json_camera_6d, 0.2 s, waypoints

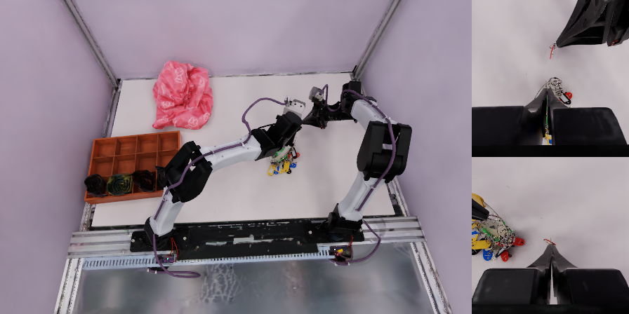R 269 -141 1022, -83 -2 56, 30 -85 42, 2. L 197 -92 966, 45 -41 79, 87 39 -29, 2. Camera 947, 0 -47 -89
{"right": {"position": [0.269, -0.141, 1.022], "rotation": [-0.472, -0.520, -0.712, 0.304, -0.854, 0.422], "gripper": 0.002}, "left": {"position": [0.197, -0.092, 0.966], "rotation": [0.187, -0.821, -0.539, 0.872, 0.392, -0.294], "gripper": 0.002}}

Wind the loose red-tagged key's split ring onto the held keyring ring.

{"right": {"position": [0.269, -0.141, 1.021], "rotation": [-0.472, -0.519, -0.713, 0.303, -0.855, 0.421], "gripper": 0.000}, "left": {"position": [0.200, -0.101, 0.978], "rotation": [0.183, -0.773, -0.607, 0.905, 0.373, -0.202], "gripper": 0.000}}
